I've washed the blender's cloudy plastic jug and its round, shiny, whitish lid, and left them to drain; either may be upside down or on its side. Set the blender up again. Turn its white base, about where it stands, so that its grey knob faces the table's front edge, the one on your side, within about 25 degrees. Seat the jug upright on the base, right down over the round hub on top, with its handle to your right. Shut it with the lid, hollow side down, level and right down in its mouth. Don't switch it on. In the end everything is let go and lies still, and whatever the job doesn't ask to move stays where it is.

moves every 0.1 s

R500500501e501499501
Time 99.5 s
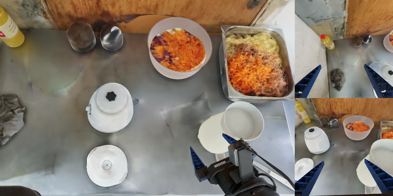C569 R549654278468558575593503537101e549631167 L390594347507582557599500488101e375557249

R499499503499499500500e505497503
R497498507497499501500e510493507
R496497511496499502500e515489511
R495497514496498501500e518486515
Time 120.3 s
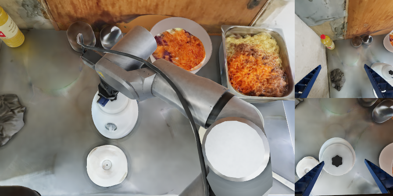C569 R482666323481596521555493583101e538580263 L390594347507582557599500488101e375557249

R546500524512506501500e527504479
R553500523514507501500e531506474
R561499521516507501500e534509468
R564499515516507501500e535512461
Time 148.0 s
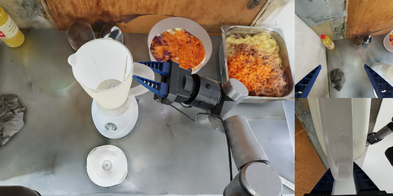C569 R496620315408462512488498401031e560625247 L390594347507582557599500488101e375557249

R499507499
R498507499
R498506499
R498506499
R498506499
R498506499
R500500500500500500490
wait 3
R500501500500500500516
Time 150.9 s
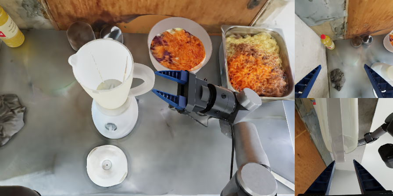C569 R509627310409461512488499401045e560628246 L390594347507582557599500488101e375557249

R508506494
R504506491
R502507488
R501507487
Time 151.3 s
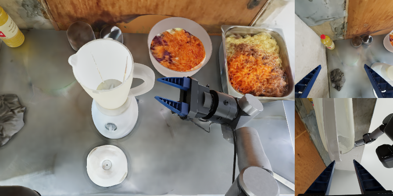C569 R511629306409461512488499401045e561629244 L390594347507582557599500488101e375557249

R501507487
R501507487
R501507487
R501505488
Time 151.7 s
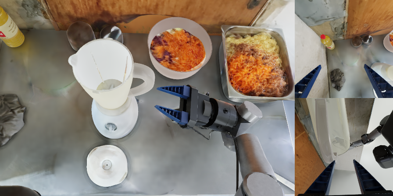C569 R511632301409461512488499401045e563628240 L390594347507582557599500488101e375557249

R501505488
R501506487
R501507487e503503489
R502507487e503503488
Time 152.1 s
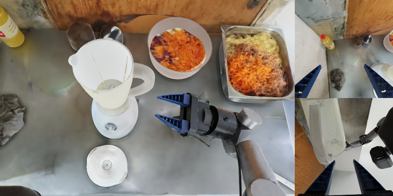C569 R512635296408462512488499401045e564628236 L390594347507582557599500488101e375557249

R502506488
R500506488
R500505489
R501503492
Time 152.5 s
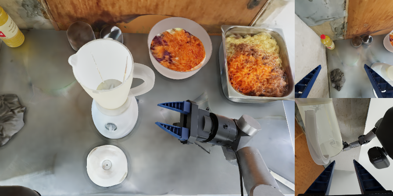C569 R512637292409461512487499401045e565628234 L390594347507582557599500488101e375557249

R501503493
R501503492
R501504492
R500504493
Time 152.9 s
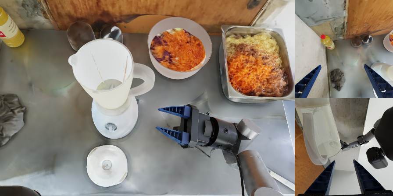C569 R512638289409461512487499401045e566628232 L390594347507582557599500488101e375557249

R500503493
R501503493
R501503494
R500502495
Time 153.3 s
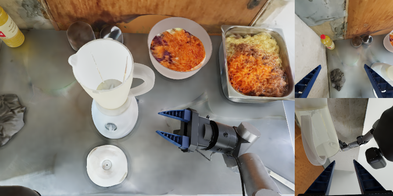C569 R513640287409461512487498401045e566627231 L390594347507582557599500488101e375557249

R500502495
R500502496
R500502496
R500501496
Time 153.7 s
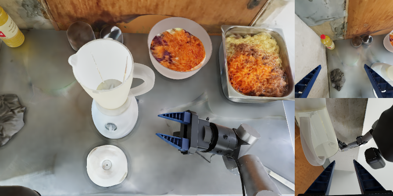C569 R513640286409461512487498401045e566627230 L390594347507582557599500488101e375557249

R501501496
R501501496e500503494
R500502496e500503494
R500502497
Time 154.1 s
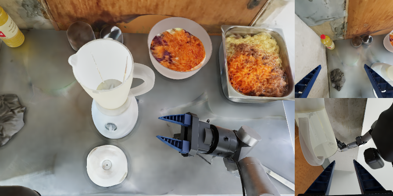C569 R513641284409461512488499401045e567628229 L390594347507582557599500488101e375557249

R500502497
R500502496
R500501496
R500501496
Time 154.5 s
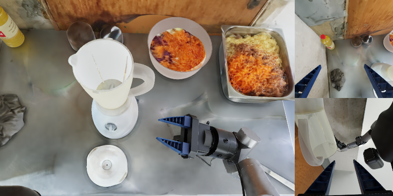C569 R513642283409461512487498401045e567628228 L390594347507582557599500488101e375557249

R500501497
hold
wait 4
R499501501499499500500e500500501
R495504502496498500500e499501503
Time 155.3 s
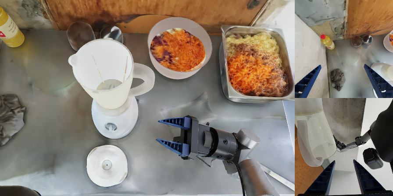C569 R513642283408462512488497401045e567628228 L390594347507582557599500488101e375557249

R490509504493497500500e498502505
R485514506489495500500e497504508
R480518507486493499500e496505512
R476522507484492498500e495504514
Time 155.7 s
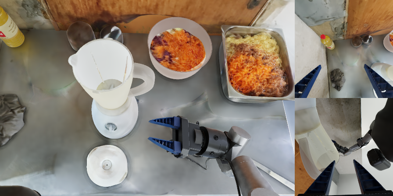C569 R506649284407466511496480402045e565629232 L390594347507582557599500488101e375557249

R472525506481491498500e494504517
R469528504479490497500e493504519
R467531502478489495500e492503521
R467534499477488493500e491501523
